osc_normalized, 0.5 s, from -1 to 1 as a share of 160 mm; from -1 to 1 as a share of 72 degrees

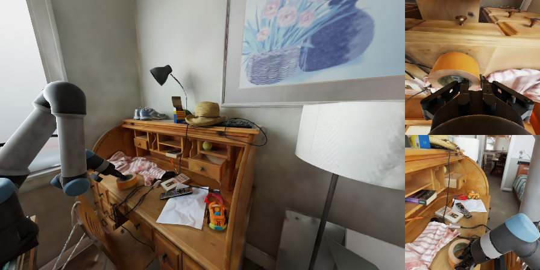R 429 126 46, 61 3 -79, -5 100 0, 25. Camera 93 -732 509, 84 50 -21, 51 -86 0

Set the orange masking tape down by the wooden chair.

[0.005, -0.001, -0.003, 0.000, 0.000, 0.000, 0.99]
